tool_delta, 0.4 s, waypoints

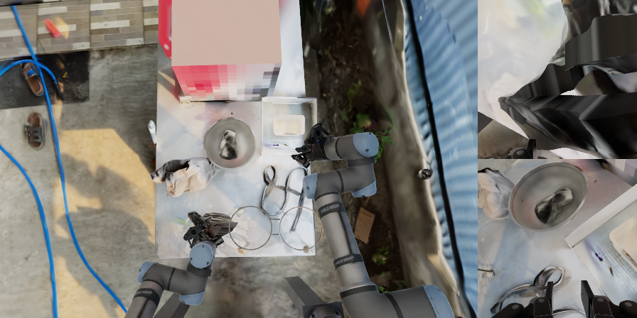R 220 1257 233, -55 83 6, 52 28 81, 32. L -118 1430 -123, 0 100 0, 83 0 55, 66. Camera 1468, 0 99 17, 100 0 0

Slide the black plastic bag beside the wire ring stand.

R500499500500500501500 L476476391500500500500
